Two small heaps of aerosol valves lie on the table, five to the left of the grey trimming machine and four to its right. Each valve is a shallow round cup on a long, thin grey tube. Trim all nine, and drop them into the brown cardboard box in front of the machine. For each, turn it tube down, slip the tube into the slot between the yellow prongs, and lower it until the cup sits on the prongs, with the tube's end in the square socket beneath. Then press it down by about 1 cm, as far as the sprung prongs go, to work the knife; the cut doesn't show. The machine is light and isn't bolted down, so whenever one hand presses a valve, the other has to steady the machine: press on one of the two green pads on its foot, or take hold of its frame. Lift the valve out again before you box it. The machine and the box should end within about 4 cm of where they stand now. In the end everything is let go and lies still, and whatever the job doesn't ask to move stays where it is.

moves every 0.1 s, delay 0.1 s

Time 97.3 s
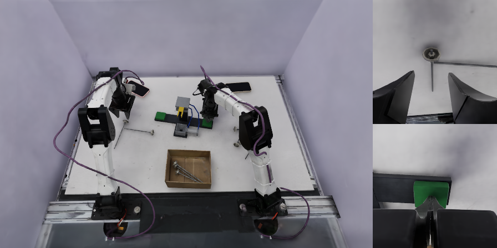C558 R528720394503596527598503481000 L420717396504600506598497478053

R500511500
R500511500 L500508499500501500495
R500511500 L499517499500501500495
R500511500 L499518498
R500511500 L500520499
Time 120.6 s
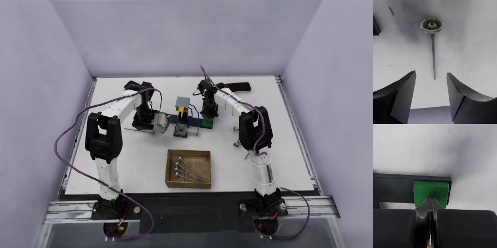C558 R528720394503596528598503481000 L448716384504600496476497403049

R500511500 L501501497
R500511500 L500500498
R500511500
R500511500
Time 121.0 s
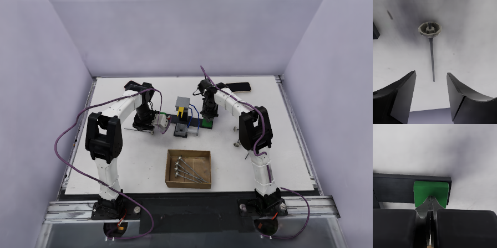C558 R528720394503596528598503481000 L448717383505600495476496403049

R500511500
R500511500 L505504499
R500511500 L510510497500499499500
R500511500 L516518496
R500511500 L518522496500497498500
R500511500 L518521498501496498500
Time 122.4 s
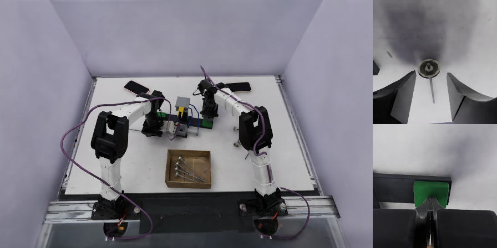C558 R528720394503596528598503481000 L458727380506600494475496403049

R500511500 L505508500501497500500
R500511500 L504506501501497500500
R500511500 L502504501501497500500
R500511500 L501502502501497500500
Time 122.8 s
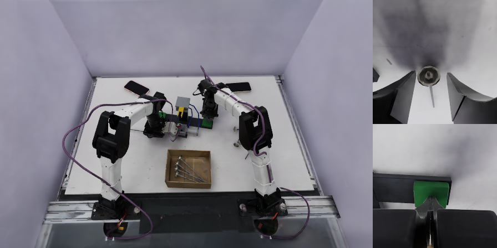C558 R528720394503596528598503481000 L459728380506600494475496403049

R500511500 L500502502
R500511500 L500502501
R500511500 L500502501
R500511500 L499502501
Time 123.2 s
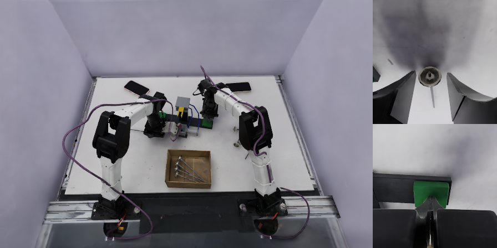C558 R528720394503596528598503481000 L459728380506600495476497403049

R500511500 L499502500
R500511500
R500511500
R500511500
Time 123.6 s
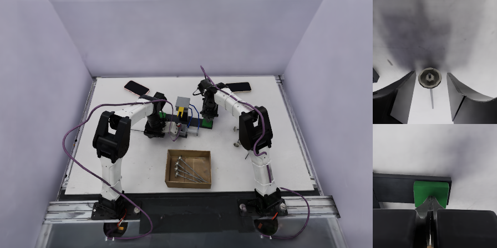C558 R528720394503596528598503481000 L459729380507600495478497403049

R500511500
R500511500 L500500501500500500460
R500511500 L499500501500500500460
R500511500 L499500501500500500462
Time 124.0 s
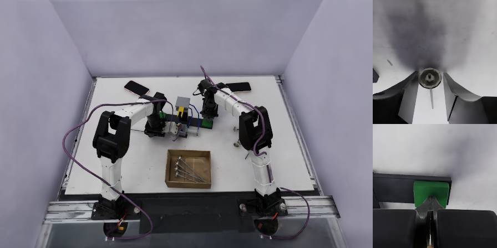C558 R528720394503596528598503481000 L459729380507600495478497403032

R500511500 L500499501500500500469
R500511500 L500499501500500500469
R500511500 L500499501500500500469
R500511500 L494491502
R500511500 L488483504
R500511500 L479474505
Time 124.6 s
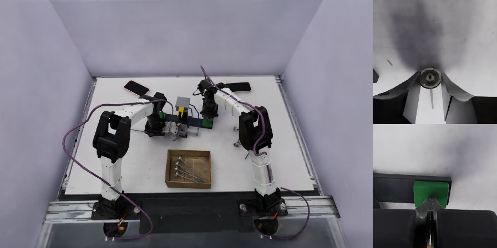C558 R528720394503596528598503481000 L459729380506600495478497403032

R500511500 L472466507501500498490
R500511500 L472448502504497494490
R500511500 L477431496507494489490
R500511500 L495418489510491484490
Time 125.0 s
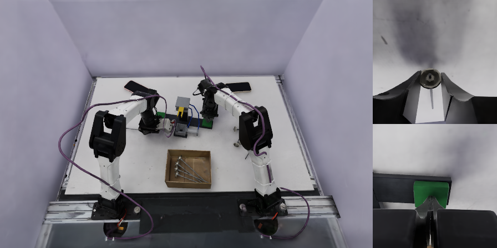C558 R528720394503596528598503481000 L451725381507600494482495402032

R500511500 L510415484513489480490
R500511500 L522427481512487478490
R500511500 L526441478511485476490
R500511500 L528455477509484476490
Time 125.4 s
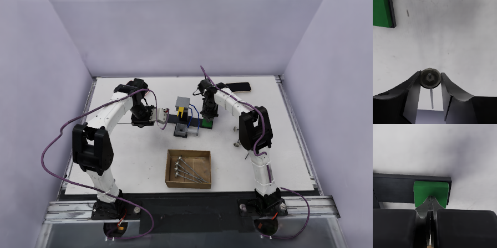C558 R528720394503596528598503481000 L453700378525596511494513401032

R500511500 L529463478508484476490
R500511500 L532464486511483475490
R500511500 L534463491513483474490
R500511500 L534464493514483474490
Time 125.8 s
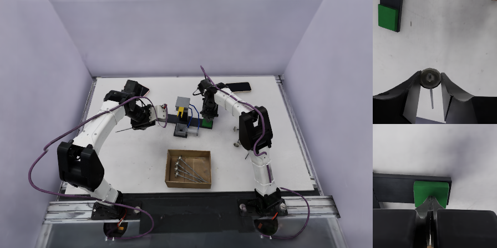C558 R528720394503596528598503481000 L458694371537591520511517402032

R500511500 L533463496515483474490
R500511500 L533464499516483474490
R500511500 L533464501516483473490
R500511500 L532465502516483473490
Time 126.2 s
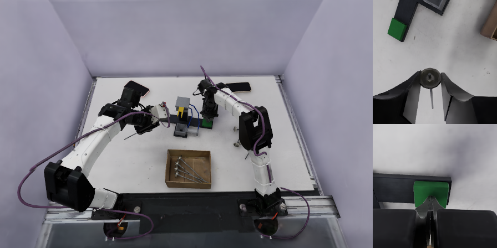C558 R528720394503596528598503481000 L465688367549580536531522407032

R500511500 L531464504517482473490
R500511500 L529463506518482473490
R500511500 L527462508519480473490
R500511500 L525461511519479473490
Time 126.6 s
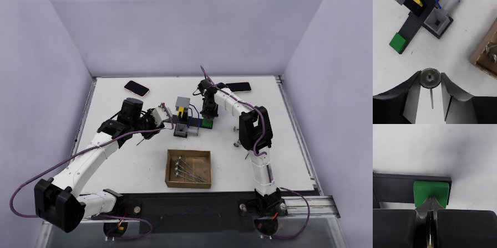C558 R528720394503596528598503481000 L474684363558563552550523416032

R500511500 L524460512519479473490
R500511500 L522460513520478473490
R500511500 L521460513520478472490
R500511500 L520459513520477471490
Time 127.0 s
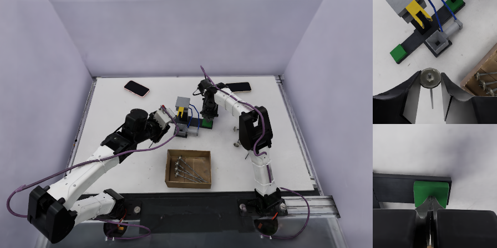C558 R528720394503596528598503481000 L482682363558547567566521428032

R500511500 L518457515520477471490
R500511500 L511458515518481475490
R500511500 L508459516517482476490
R500511500 L506464516516483477490
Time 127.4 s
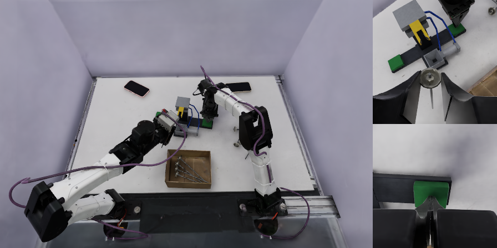C558 R528720394503596528598503481000 L487679364554529579579516440032

R500511500 L508469513515485479490
R500511500 L506473510512488482490
R500511500 L504472510512488482490
R500511500 L503471510512488482490
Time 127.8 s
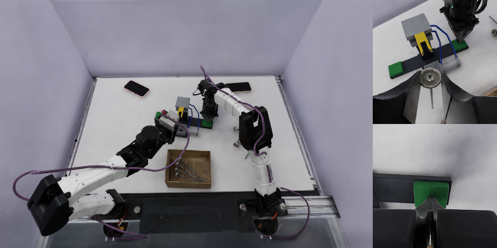C558 R528720394503596528598503481000 L490678366548519586585512449032

R500511500 L504474510512488482490
R500511500 L504477509512488482490
R500511500 L501476508511490484490
R500511500 L499475505509492486490
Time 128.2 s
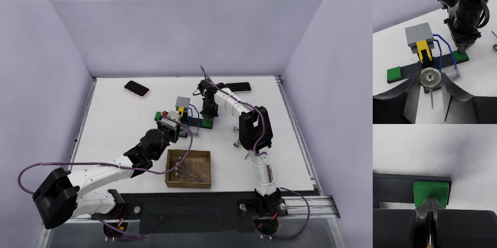C558 R528720394503596528598503481000 L493678368543511589589508456032

R500511500 L496473504508494488490
R500511500 L496475502507496489490
R500511500 L497478501506497491490
R500511500 L498480501506498492490
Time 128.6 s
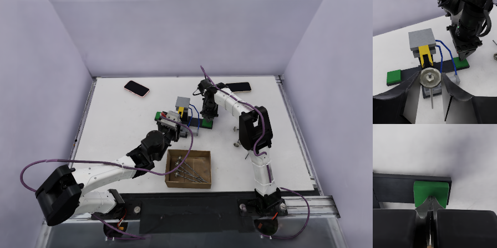C558 R528720394503596528598503481000 L493676369540506591591505460032

R500511500 L498483500505498493490
R500511500 L499486500504499495490
R500511500 L499490499502500496490
R500511500 L499493499
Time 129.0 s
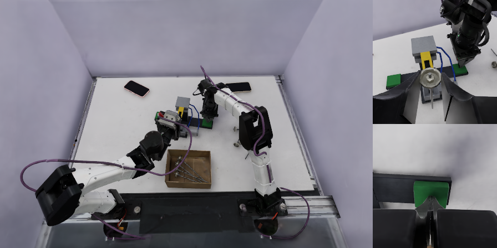C558 R528720394503596528598503481000 L492672369539501592592502461032

R500511500 L499496499
R500511500
R500511500 L501503500
R500511500 L501504501
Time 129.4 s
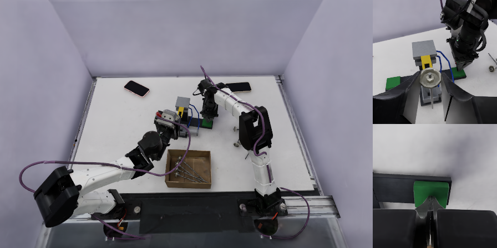C558 R528720394503596528598503481000 L492670369538498592592500462032

R500511500 L500504501
R500511500 L500504501
R500511500 L500504500
R500511500 L501503500
R500511500 L501503500
R500511500 L501503500
R500511500 L501503500
R500511500 L501503500
R500511500 L501503500
R500511500 L501503500
R500511500 L501502500
R500511500
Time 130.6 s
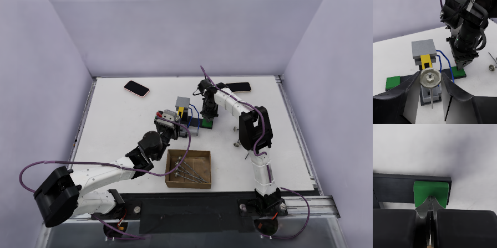C558 R528720394503596528598503481000 L492671369539499592592500461032

R500511500
R500511500
R500511500
R500511500
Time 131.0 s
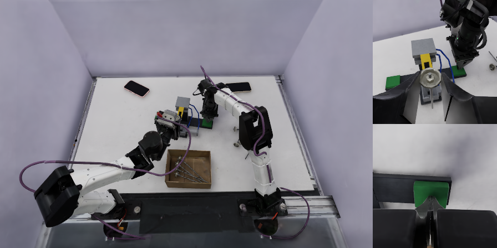C558 R528720394503596528598503481000 L492671369539499592592501461032

R500511500
R500511500 L501501506500498500490
R500511500 L502502512499497499490
R500511500 L504503521499496499490
R500511500 L505497528501494497490
R500511500 L504487530503494495490
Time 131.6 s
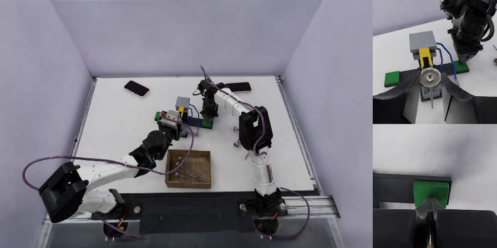C558 R528720394503596528598503481000 L493677371537505593593503462032

R500511500 L505481527505495494490
R500511500 L504479523506496493490
R500511500 L504478522506496493490
R500511500 L504482521506496494490
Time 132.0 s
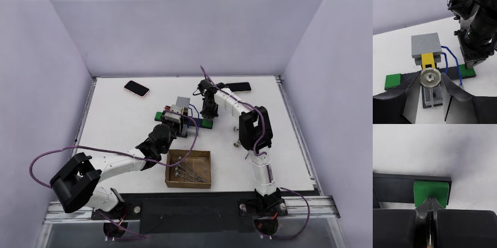C558 R528720394503596528598503481000 L494679378533507594594503466032

R500511500 L503485520505496494490
R500511500 L502492516505497494490
R500511500 L500498513506497494490
R500511500 L499503511506497494490
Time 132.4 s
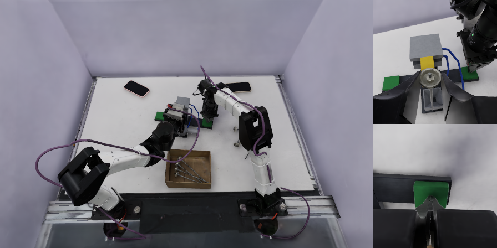C558 R528720394503596528598503481000 L495683382532507595595503468032

R500511500 L497507509505498495490
R500511500 L498511506504499497490
R500511500 L497514503501499499490
R500511500 L497517502
